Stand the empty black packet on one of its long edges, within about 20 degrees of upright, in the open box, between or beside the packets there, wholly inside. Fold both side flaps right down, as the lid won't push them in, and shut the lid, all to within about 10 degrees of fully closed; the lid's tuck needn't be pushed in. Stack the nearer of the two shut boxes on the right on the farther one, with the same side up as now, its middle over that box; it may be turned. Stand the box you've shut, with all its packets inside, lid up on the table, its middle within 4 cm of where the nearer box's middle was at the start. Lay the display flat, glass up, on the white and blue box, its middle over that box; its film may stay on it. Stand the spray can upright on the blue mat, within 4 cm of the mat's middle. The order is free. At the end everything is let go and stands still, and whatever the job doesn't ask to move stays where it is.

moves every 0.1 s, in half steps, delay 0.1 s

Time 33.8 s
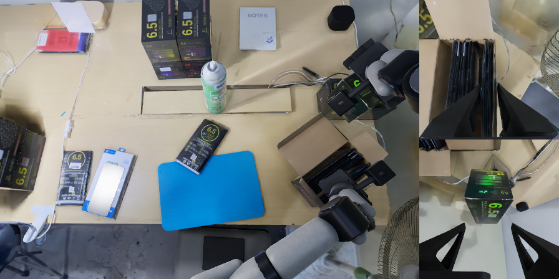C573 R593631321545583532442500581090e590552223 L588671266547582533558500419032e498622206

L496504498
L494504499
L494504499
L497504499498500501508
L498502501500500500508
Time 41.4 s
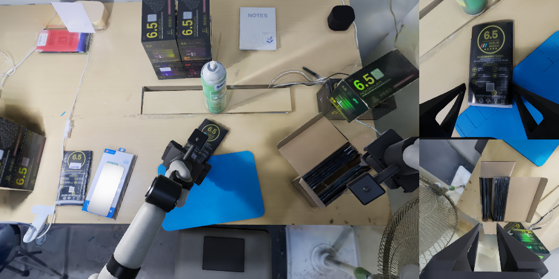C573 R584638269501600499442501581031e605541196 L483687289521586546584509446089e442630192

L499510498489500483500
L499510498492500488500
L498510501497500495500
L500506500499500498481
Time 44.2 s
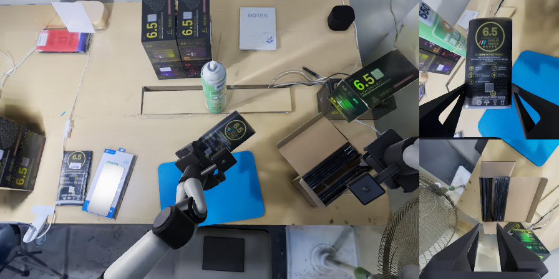C573 R583638269500600499442501581032e605541197 L497665288525561575558552438083e431624190

R405448534 L534458508549524527490
R409450533 L536458507548526526490
R415464527499510498500 L536456507549526527490
R413470528499518498500 L536454507549524527490e503500505
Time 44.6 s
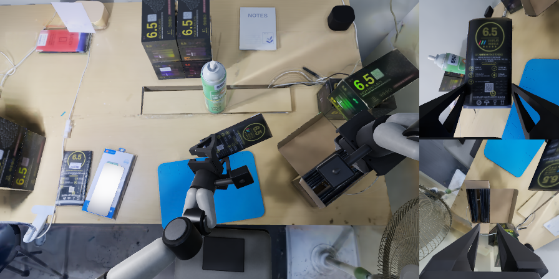C573 R565628276500600500443500582032e602540202 L505656289531538587536581453083e428620193

R411480528499526498500 L539456505548524526490e509508499
R409488529500532500500 L542460501547524524490
R408500525497542499500 L542460501546526527490
R407506523497550499500 L544452505548526526490
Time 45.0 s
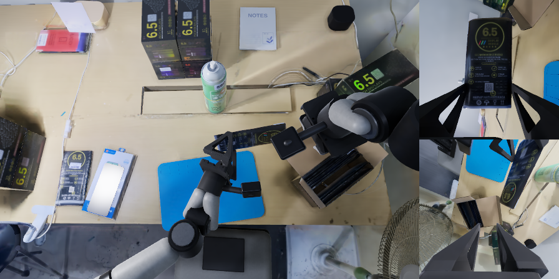C573 R548624283500600501463499593032e595542213 L512648289542514589512597479083e429620195

R404512525496552501500 L524464508532514515490e514512496
R405516527498554501500 L511486502511504505490e515524476
R441516513498532501500 L504504495
R475512495497506502500 L507498493
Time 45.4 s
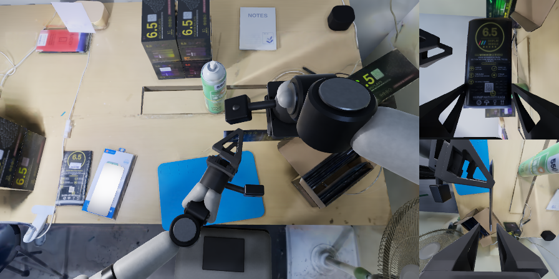C573 R530625289500600500497500600032e584547226 L516644291549503587501600496083e430621196

R505506497 L506492498
R512504499 L504490499
R506504498 L501494502
R506504498
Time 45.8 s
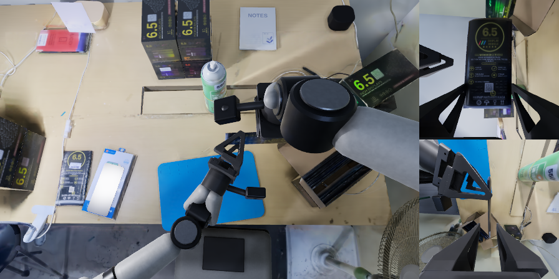C573 R528625289500600500498500600032e582548228 L517644290549503587501600495083e431621195

R506504498
R504502499
hold
hold
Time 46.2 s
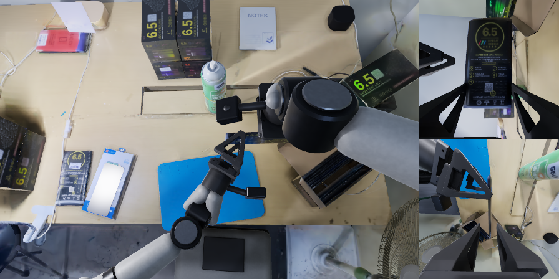C573 R529626289500600499499501600032e583548228 L517644290550503587501600496083e431621195

hold
R499516503
R502530506501500497500
R501540504
R494540502
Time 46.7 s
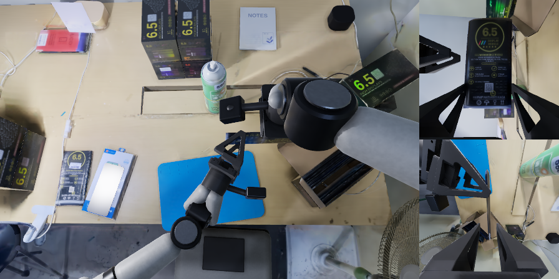C573 R530629290500600499501501600032e583550228 L517644290550503587501600496083e431621195

R493532497
R497522499
R498510504502500499468
R497504502502498499468
